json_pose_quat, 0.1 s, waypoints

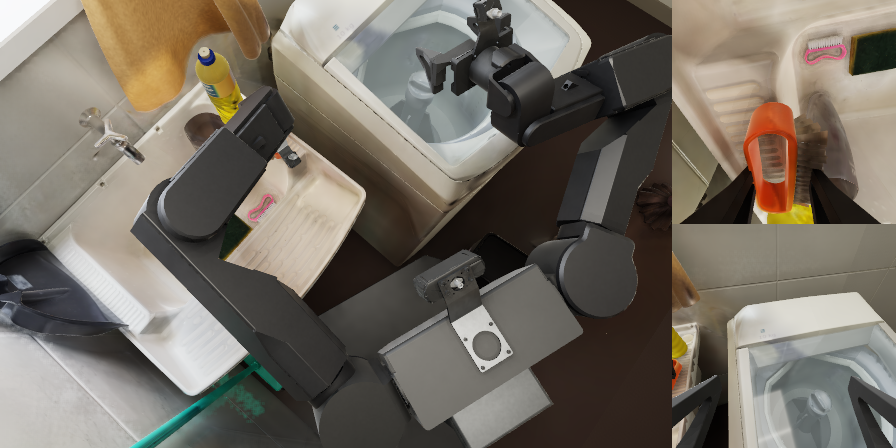R 538 -213 537, 93 3 -37, 5 -100 4, 99. L 654 105 281, 17 3 -99, -19 98 0, 38. Base. Camera 220 172 1127, 22 -12 -97, -49 -87 0
{"right": {"position": [0.538, -0.213, 0.537], "rotation": [0.004, 0.826, 0.033, 0.562], "gripper": 0.099}, "left": {"position": [0.654, 0.105, 0.281], "rotation": [0.084, -0.094, 0.992, 0.009], "gripper": 0.038}, "base": [0.000, 0.000, 0.000]}

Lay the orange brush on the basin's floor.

{"right": {"position": [0.538, -0.214, 0.537], "rotation": [0.004, 0.825, 0.033, 0.564]}, "left": {"position": [0.654, 0.104, 0.308], "rotation": [0.092, -0.090, 0.992, 0.012], "gripper": 0.031}, "base": [0.000, 0.000, 0.001]}
